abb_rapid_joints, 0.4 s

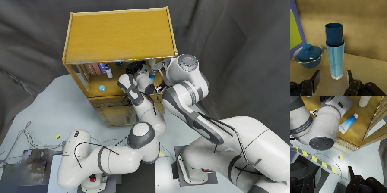R joints 28 -52 1 -156 1 122 2, 316 -133 272, 28 14 -95, 43 -90 -1, 55. L joints 81 -76 -111 -123 -15 182 -74, 654 36 54, 87 29 -41, 31 -95 0, 56. Camera -138 -15 1081, 46 -2 -89, -8 -100 -2
T_ROB_R: MoveAbsJ [27.6,-51.9,1.0,-155.9,0.8,121.6,1.8], vmax, fine, tool0;
T_ROB_R: g_MoveTo 55.1;
T_ROB_L: MoveAbsJ [81.1,-76.2,-111.0,-122.9,-14.9,181.9,-74.1], vmax, fine, tool0;
T_ROB_L: g_MoveTo 55.6;

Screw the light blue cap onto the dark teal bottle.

T_ROB_R: g_MoveTo 54.6;
T_ROB_L: MoveAbsJ [89.7,-79.1,-113.1,-115.5,-14.3,183.9,-74.2], vmax, fine, tool0;
T_ROB_L: g_MoveTo 15.6;
